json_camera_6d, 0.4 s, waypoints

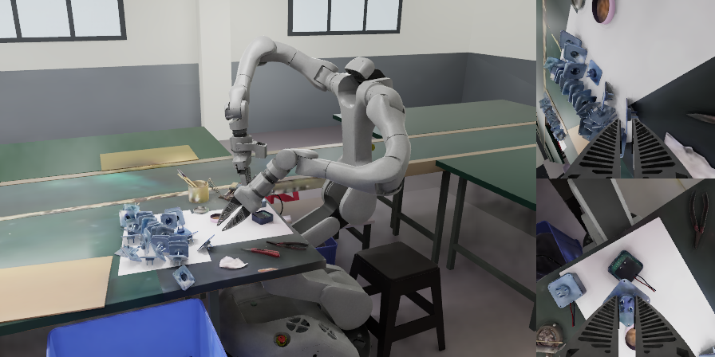R -81 59 1909, 10 94 33, -19 34 -92, 26. L -160 166 1695, -68 70 23, 70 71 -6, 18. Camera 827, 0 -94 -34
{"right": {"position": [-0.081, 0.059, 1.909], "rotation": [0.977, -0.032, -0.211, -0.188, 0.339, -0.922], "gripper": 0.026}, "left": {"position": [-0.160, 0.166, 1.695], "rotation": [0.210, -0.122, 0.970, 0.704, 0.708, -0.064], "gripper": 0.018}}

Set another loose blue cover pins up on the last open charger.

{"right": {"position": [-0.037, 0.073, 1.908], "rotation": [0.976, -0.040, -0.212, -0.187, 0.332, -0.924], "gripper": 0.020}, "left": {"position": [-0.177, 0.184, 1.698], "rotation": [0.209, -0.111, 0.972, 0.701, 0.710, -0.070], "gripper": 0.018}}
